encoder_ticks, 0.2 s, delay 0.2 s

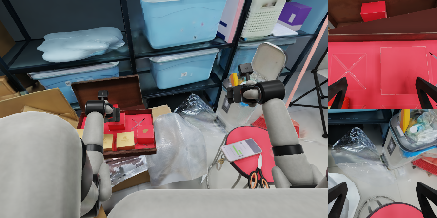R joints 0 17 3 -123 7 70 1, 600 -268 243, 75 -11 -65, 2 -98 19, 89. L joints -4 11 11 -92 0 58 -7, 596 341 100, 58 15 -80, 12 -99 -9, 89. Torso joints 363. Base. Camera 64 58 697, 70 0 -72, 0 -100 -1
2046,2246,2077,647,2129,2839,2055,89,2003,2168,2172,996,2052,2711,1974,89,363,0,0,2048

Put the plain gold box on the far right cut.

2046,2246,2077,647,2129,2839,2055,89,2070,2242,2221,901,2084,2731,1920,90,363,0,0,2048
